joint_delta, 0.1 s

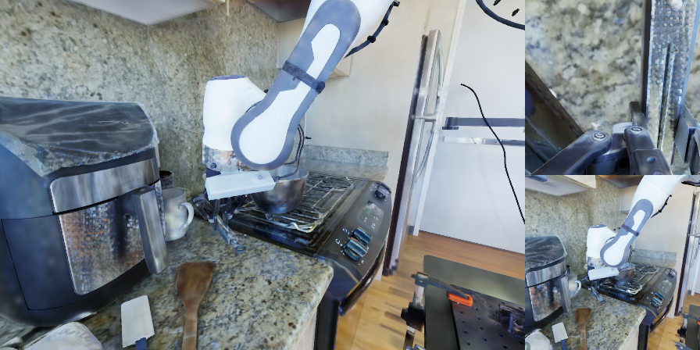R joints 5 28 -1 -117 -23 156 53, 643 46 66, 21 -13 -97, 50 87 -1, 23. Camera 269 446 334, 51 -82 -25, -85 -53 1

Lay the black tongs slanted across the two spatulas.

R499502500504500502498477
